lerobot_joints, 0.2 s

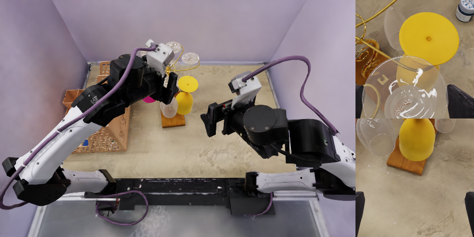R joints 77 60 91 -60 47 24, 162 -107 410, 84 42 -33, 43 -90 -5, 86. L joints -47 75 92 -39 -8 -3, 277 41 393, 72 -58 -37, -63 -78 0, 69. Camera -112 11 859, 48 -1 -88, 0 -100 0
{"right_j1.pos": 77.1, "right_j2.pos": 59.8, "right_j3.pos": 91.3, "right_j4.pos": -59.7, "right_j5.pos": 46.9, "right_j6.pos": 24.3, "right_grip.pos": 99, "left_j1.pos": -46.9, "left_j2.pos": 75.0, "left_j3.pos": 92.4, "left_j4.pos": -38.6, "left_j5.pos": -7.8, "left_j6.pos": -2.5, "left_grip.pos": 80}

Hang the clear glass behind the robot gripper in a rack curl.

{"right_j1.pos": 76.5, "right_j2.pos": 60.8, "right_j3.pos": 93.2, "right_j4.pos": -61.7, "right_j5.pos": 47.0, "right_j6.pos": 22.7, "right_grip.pos": 100, "left_j1.pos": -45.4, "left_j2.pos": 76.4, "left_j3.pos": 94.5, "left_j4.pos": -41.1, "left_j5.pos": -5.5, "left_j6.pos": -0.2, "left_grip.pos": 62}
